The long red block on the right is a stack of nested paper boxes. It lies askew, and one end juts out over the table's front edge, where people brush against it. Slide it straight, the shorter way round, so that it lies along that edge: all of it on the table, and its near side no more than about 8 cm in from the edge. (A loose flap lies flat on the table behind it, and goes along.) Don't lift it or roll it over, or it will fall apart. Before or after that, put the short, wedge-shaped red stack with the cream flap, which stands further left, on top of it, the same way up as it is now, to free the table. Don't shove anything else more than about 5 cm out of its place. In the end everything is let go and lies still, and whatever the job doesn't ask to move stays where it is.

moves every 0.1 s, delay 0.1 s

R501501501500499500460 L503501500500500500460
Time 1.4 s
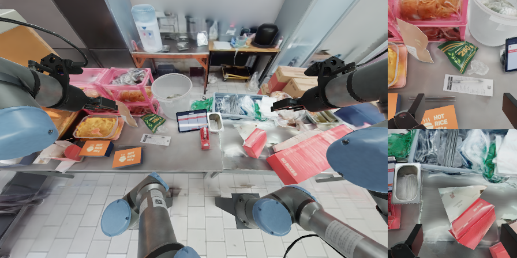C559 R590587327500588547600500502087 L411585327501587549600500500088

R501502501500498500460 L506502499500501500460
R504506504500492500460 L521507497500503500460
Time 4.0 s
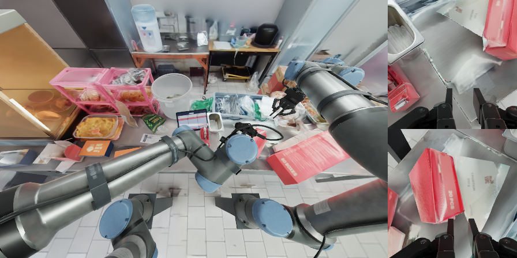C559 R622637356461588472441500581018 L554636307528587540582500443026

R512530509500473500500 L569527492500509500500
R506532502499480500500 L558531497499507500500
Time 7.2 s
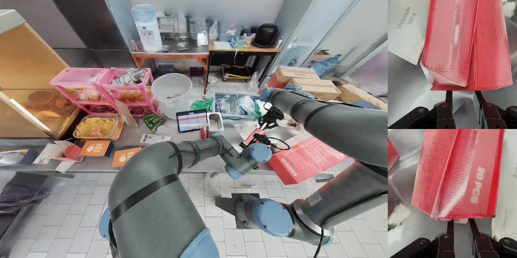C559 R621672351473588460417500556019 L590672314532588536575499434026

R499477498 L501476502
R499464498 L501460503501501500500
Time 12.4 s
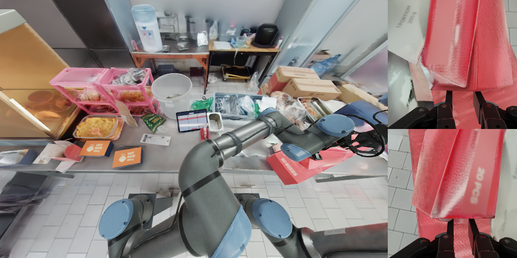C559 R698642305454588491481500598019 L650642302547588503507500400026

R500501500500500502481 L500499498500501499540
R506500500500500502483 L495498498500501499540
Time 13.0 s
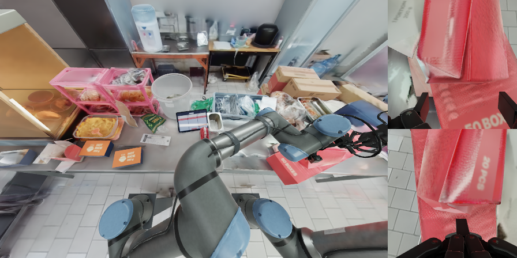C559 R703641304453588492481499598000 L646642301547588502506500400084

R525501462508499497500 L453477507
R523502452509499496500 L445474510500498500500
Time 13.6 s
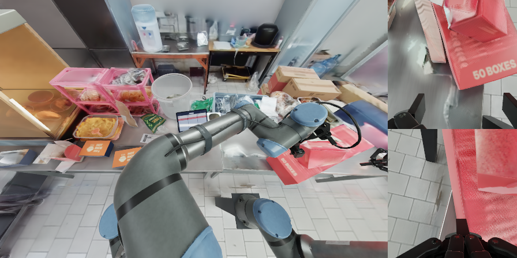C559 R713643282459591506478484596000 L618631306547588505510500401088

R462518467514499494500 L433482515500489500500
R452521469514499494500 L432483514500488500500
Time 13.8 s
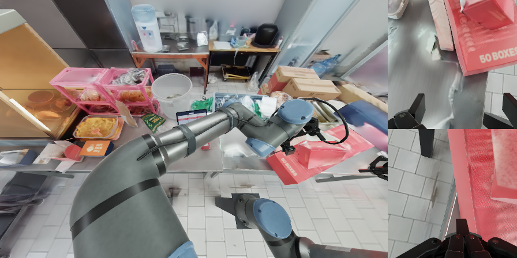C559 R710645277461592511478479595000 L609629308547588507515500401088

R453521469514499494500 L432482515500489499500
R452522473513498495500 L432483514500488500500
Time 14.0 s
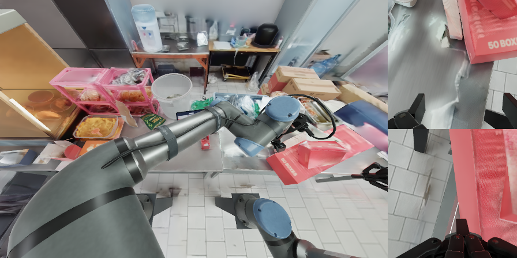C559 R699650270466592521476470592000 L594625311546588511524500403088

R453521476512498495500 L432483515500489500500
R453520484509499496500 L432484514500489500500
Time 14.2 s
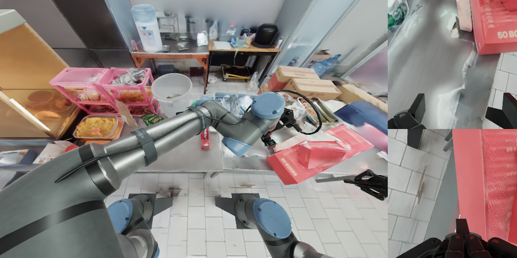C559 R692653266468591526474465590000 L584623313546588514529500404088

R453519488507500497500 L431483515500489500500
R453518493505500498500 L432483514500489500500
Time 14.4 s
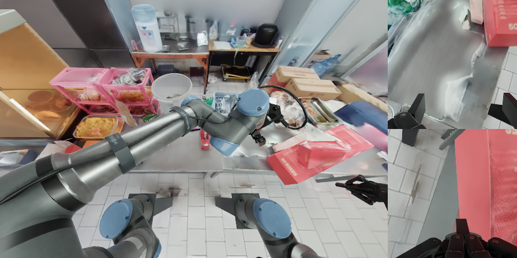C559 R682658262470590532472459587000 L569619316544588518537500407088

R453519494505499498500 L432483514500488500500
R453519495504499498500 L432485514500489500500
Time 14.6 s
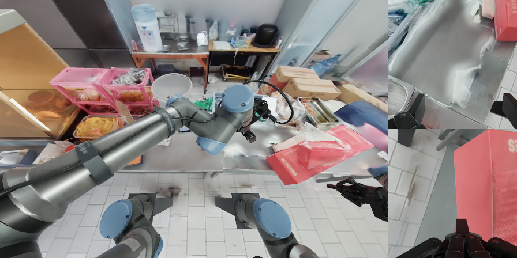C559 R673661261471589535472457586000 L557616319543588521544500410088

R453519495504499498500 L432484513500489500500
R457516495504500498500 L441487512500491500500
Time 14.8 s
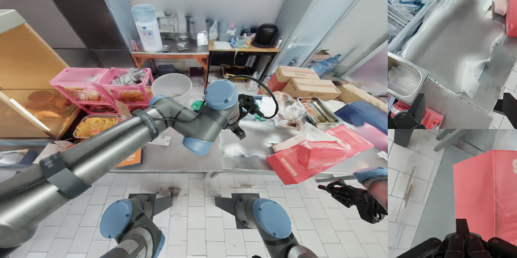C559 R665665260472588537470455584000 L545614322541588524550500413088

R462515496504500498500 L449488510500491500500
R475510498 L469493506500495500500
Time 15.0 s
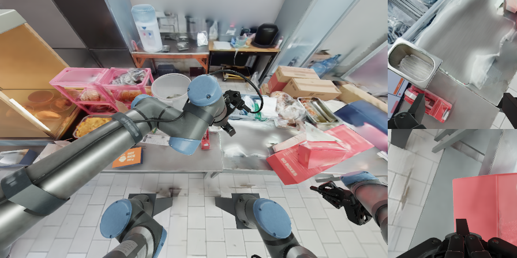C559 R657668259473588540470453583000 L534611324540588526555500417088

R485506499 L481495503500497500500
R495501500 L494499500
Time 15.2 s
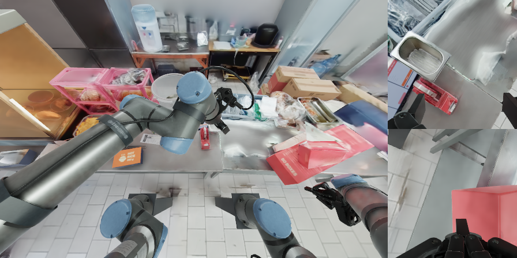C559 R653670258474587541469452582000 L529610325539588528558500418088

R497501500 L497499500
hold
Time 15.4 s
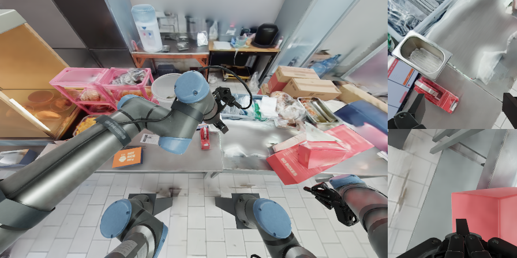C559 R652670258474588541469452582000 L528610325539588528558500419088

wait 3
R500500501
R500500502
R498501506
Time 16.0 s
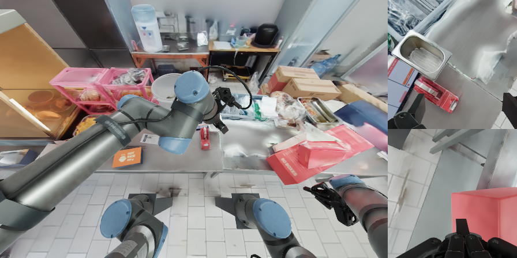C559 R652670259474587541469452582000 L528610325539588528558500419088

R496502510
R494502515
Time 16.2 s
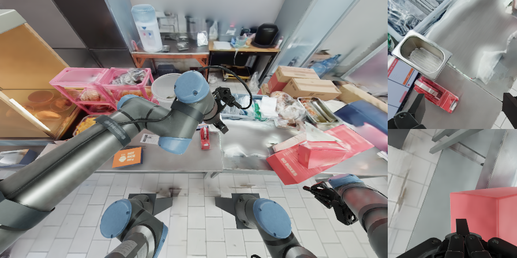C559 R651670260474587541469452582000 L528610325539588528558500419088

R493502518
R490501520501503500500
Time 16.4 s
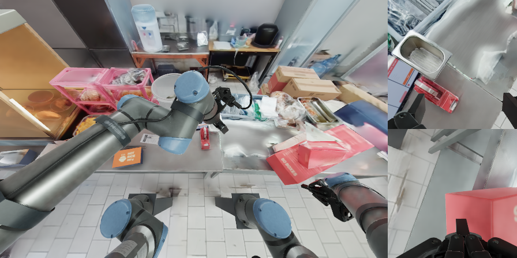C559 R650670262474587541469452582000 L528610325539588528558500419088

R488501521501504500500
R486500523500506500500
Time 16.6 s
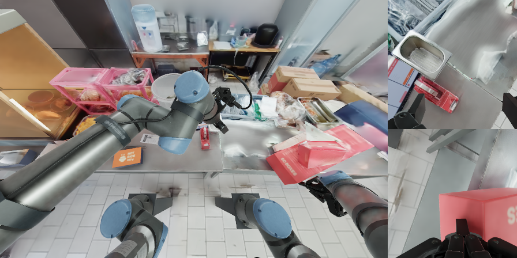C559 R649671265474587541470452583000 L528610325539588528558500419088

R486500525500506500500
R486500526500508500500
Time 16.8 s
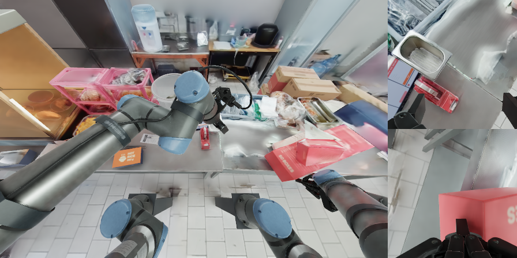C559 R646671270476587542474452584000 L528610325539588528558500419088

R487500526500508500500
R487500526500508500500
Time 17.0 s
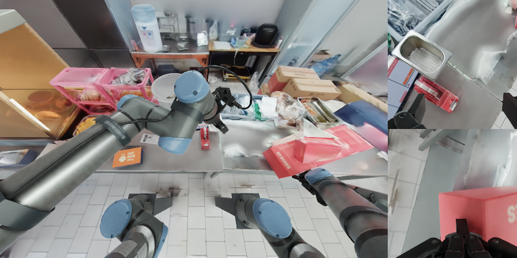C559 R644671275478587544478452585000 L528610325539588528558500419088

R488500526500507500500
R489500526500507500500
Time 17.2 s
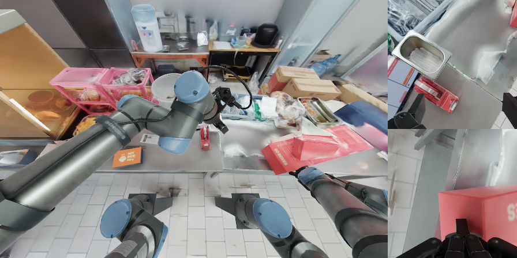C559 R641671279480587545482452586000 L528610325539588528558500419088

R490500526500507500500
R491500523500506500500
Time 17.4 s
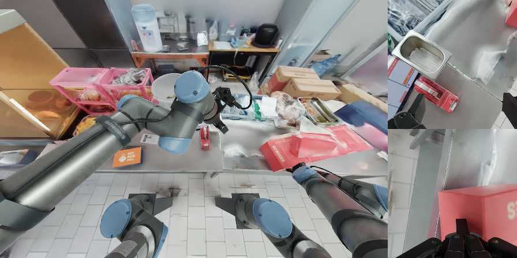C559 R639671284482587545486452587000 L528610325539588528558500419088

R492500520500506500500
R495499513500504500500
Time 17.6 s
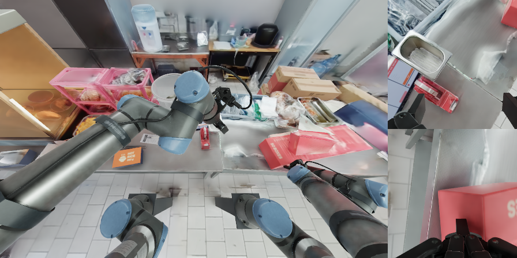C559 R638671288484587546489452587000 L528610325539588528558500419088

R497500508
R501499500
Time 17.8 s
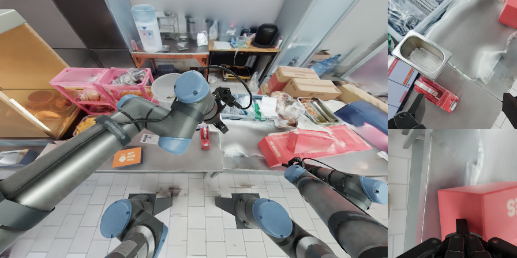C559 R637671290485587546492452587000 L528610325539588528558500419088

R503498496
R508494488
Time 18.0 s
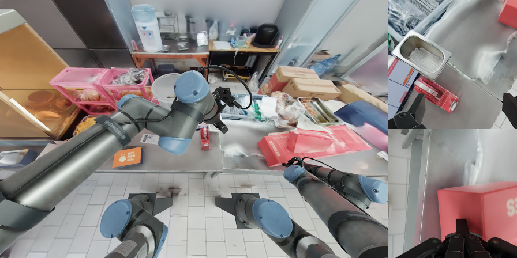C559 R637671291485587547492452587000 L528610325539588528558500419088

R513491485
R511492488
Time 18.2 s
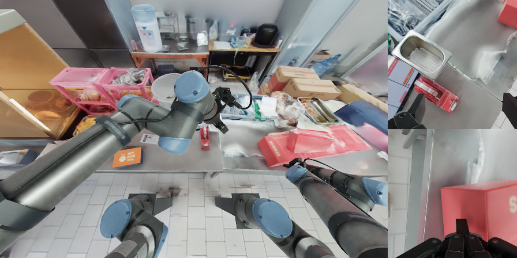C559 R638670288485587547492452587000 L528610325539588528558500419088

R505497495
hold
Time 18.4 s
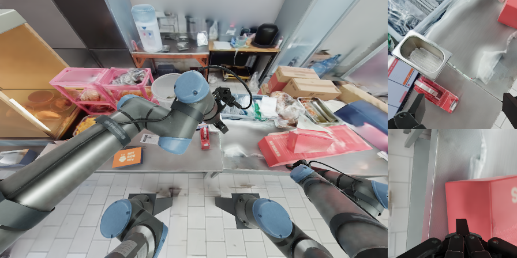C559 R640668286485587547492452587000 L528610325539588528558500419088

hold
hold
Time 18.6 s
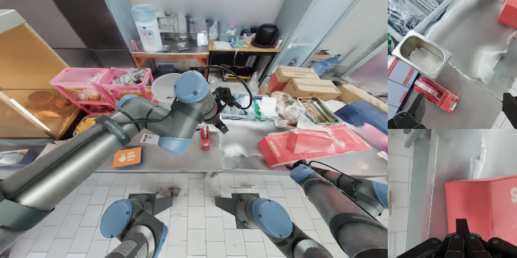C559 R640668286485587547492452587000 L528610325539588528558500419088

hold
R503499499
R506498499
R518494498499500499500
R528490497
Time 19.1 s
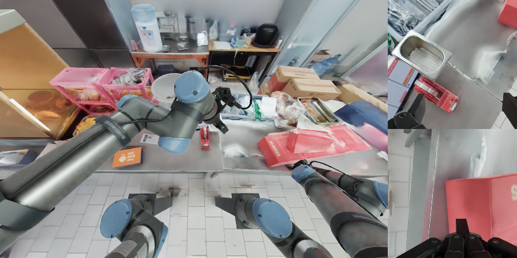C559 R641668286485587546492452587000 L528610325539588528558500419088

R545484494498500498500
R555481492498500498500
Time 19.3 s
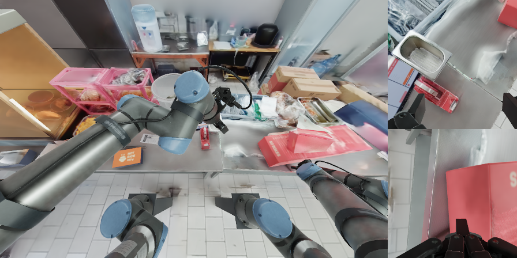C559 R645667286486588546491453588000 L528610325539588528558500419088

R563479493497500497500
R565480494497501497500
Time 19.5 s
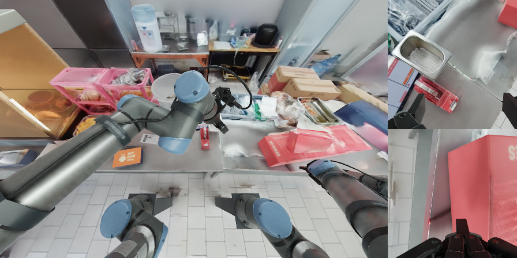C559 R654663285487588545491454588000 L528610325539588528558500419088

R567482499496501496500
R570483503496501496500
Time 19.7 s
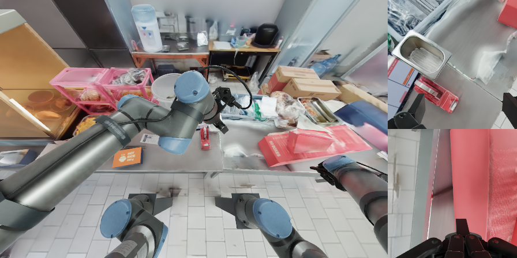C559 R669659283490590543490456589000 L528610325539588528558500419088

R572485511495500496500
R573487514495500496500
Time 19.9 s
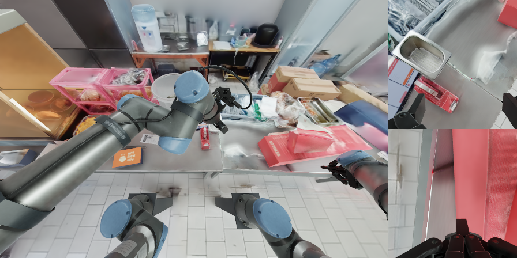C559 R682656284492591540489459591000 L528610325539588528558500419088

R573488517495500496500
R574489517496501496500
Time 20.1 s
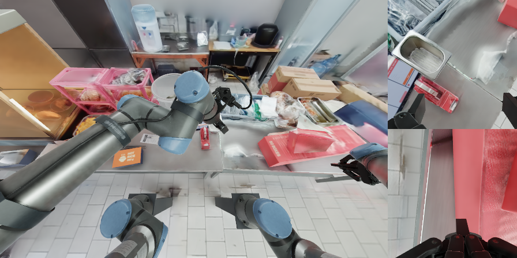C559 R695653287494593537488462592000 L528610325539588528558500419088

R574488519496501496500
R573489519495501495500
